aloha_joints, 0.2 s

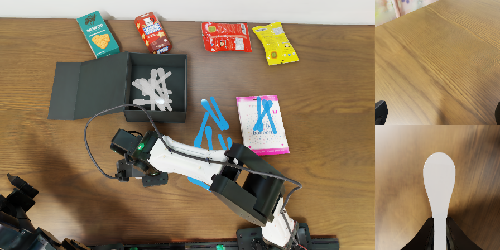R joints 56 120 79 -49 0 -37, 217 56 14, 0 -1 -100, 100 5 0, 10. L joints 49 29 12 -11 8 3, 181 430 141, 67 59 -46, 66 -75 0, 90. Camera 31 45 924, 33 -10 -94, -11 -99 7
[0.863, 0.505, 0.201, -0.184, 0.148, 0.053, 1.00, 0.974, 2.092, 1.373, -0.861, 0.005, -0.639, 0.12]

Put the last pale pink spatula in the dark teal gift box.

[0.863, 0.505, 0.201, -0.184, 0.148, 0.053, 1.00, 0.975, 2.093, 1.392, -0.890, 0.005, -0.639, 0.00]
